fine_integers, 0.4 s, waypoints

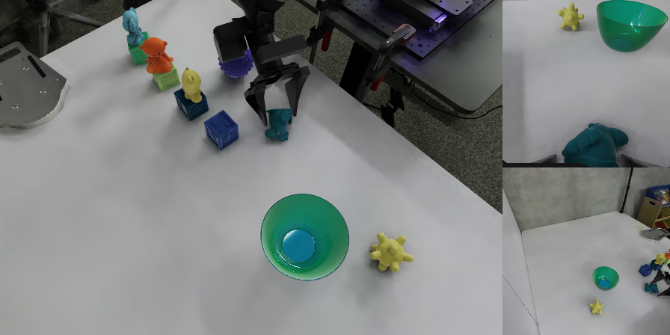R 425 -29 22, 29 83 -48, 95 -30 6, 71. Camera 756 258 627, -29 -34 -89, -75 66 -1
42499,-2857,2168,-18411,-13936,-11399,7099

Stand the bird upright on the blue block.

41671,-6316,4977,-18394,-14057,-11589,7106
